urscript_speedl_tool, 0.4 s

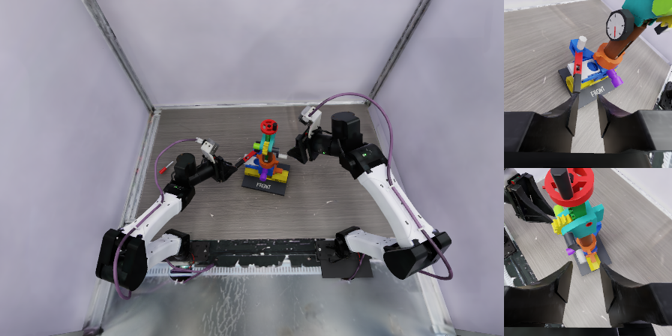R 120 655 439, -74 44 51, 59 6 80, 46. L -102 781 444, 75 24 61, 66 -33 -67, 32. Camera 956, -3 87 49, 100 3 0

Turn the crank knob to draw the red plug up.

speedl(in_tool([-0.133, 0.019, 0.011, 0.47, 0.21, -0.19]), a=5) # right
rq_move(141) # right
speedl(in_tool([-0.074, -0.014, 0.001, 0.07, -0.03, 0.36]), a=5) # left
rq_move(162) # left
